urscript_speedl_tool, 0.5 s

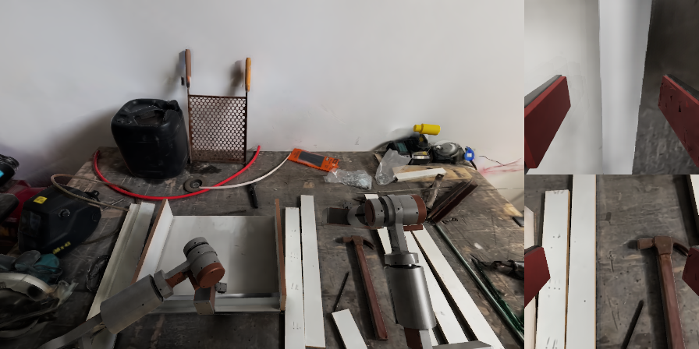R 267 665 529, 7 82 57, 99 0 -12, 84. L -163 852 356, 1 100 0, 5 0 -100, 57. Base. Camera 911, 0 65 76, 100 0 0

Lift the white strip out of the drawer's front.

speedl(in_tool([0.000, 0.000, 0.000, 0.00, 0.00, 0.00]), a=5) # right
rq_move(0) # right
speedl(in_tool([0.000, 0.001, 0.001, 0.00, 0.00, 0.02]), a=5) # left
rq_move(255) # left
set_base([0.000, 0.000, 0.000])
